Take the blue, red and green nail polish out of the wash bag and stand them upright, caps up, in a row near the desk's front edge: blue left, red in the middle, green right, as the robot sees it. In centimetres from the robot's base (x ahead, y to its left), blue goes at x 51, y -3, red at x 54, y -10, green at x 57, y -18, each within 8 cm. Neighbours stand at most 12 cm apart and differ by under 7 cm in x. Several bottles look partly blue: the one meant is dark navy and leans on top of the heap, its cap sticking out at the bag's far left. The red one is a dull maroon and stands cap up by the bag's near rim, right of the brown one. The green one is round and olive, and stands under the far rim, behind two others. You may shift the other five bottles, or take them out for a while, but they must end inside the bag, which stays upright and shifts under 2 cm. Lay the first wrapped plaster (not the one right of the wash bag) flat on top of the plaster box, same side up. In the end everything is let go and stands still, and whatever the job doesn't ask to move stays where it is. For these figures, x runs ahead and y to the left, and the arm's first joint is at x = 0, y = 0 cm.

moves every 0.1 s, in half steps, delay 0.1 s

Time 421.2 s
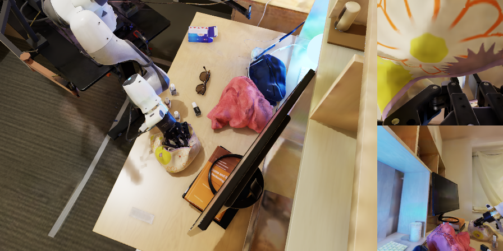C563 R499764359559560446562508578021e407662451

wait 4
R502502497
R502502497
R504502495
R504502495
R505502494
R505504494
R504504491
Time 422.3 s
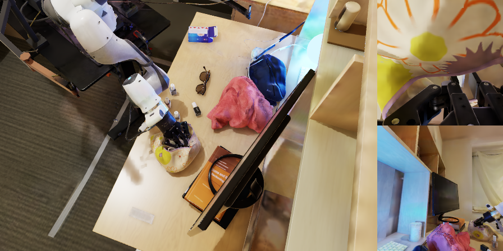C563 R499764359559560446562509578021e408661451

R504504491
R506504489
R506504489
R507506488501504498500
R507506488
R508506486
R506504485
R506506485
R506506485
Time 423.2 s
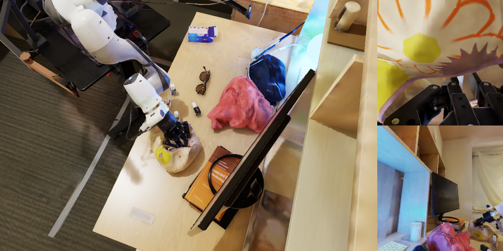C563 R499765359559561446562508578021e408661452

R506506485498502499479
R506506485498502499479
R506506485500502497482e496520495
R507506488500500497492e495520494
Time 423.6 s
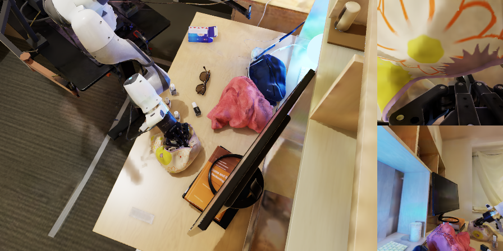C563 R499765359558561446563508577004e409662451

R507506490
R508504493
R505502496
hold
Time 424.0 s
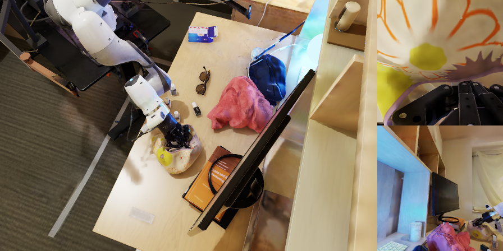C563 R500765357558560446564507577000e409663451

hold
hold
R496498502
R496498502
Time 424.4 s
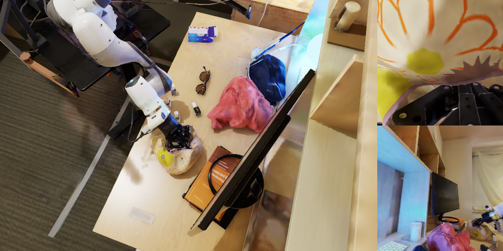C563 R500765357559560446563508577000e409664451

R496498502
R498500503
R499502504
R499502504
